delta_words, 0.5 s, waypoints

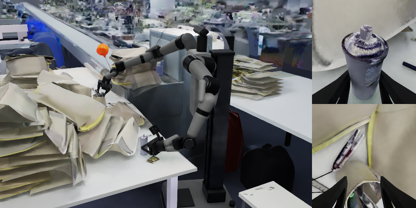R -394 697 2115, -40 92 -3, -91 -40 -13, 45. L -55 761 1442, -79 32 53, 56 0 83, 38. Camera 812, 0 34 94, 100 0 0

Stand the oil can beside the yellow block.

R down 3 away 4 tipaway 0 L left 1 down 2 tipaway 0 close 7
